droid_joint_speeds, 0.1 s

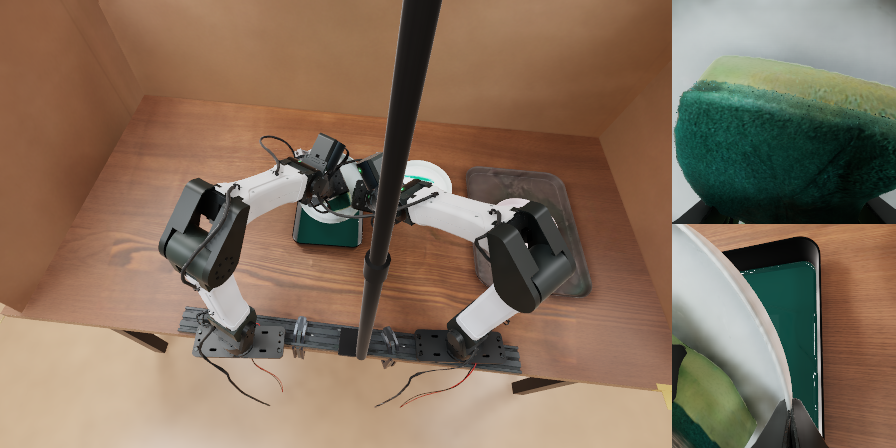R joints 37 90 55 -17 13 40, 343 -34 133, 61 19 -76, -4 -96 -28, 2. L joints -30 94 62 -23 -5 -50, 366 51 128, 52 -22 -83, 26 -88 39, 49. Camera -185 49 870, 52 -1 -86, 2 -100 2

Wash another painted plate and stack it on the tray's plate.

[-0.01, 0.00, -0.01, 0.01, -0.01, -0.01, 1.00, -0.04, 0.00, -0.03, -0.29, -0.16, -0.33, 0.53]
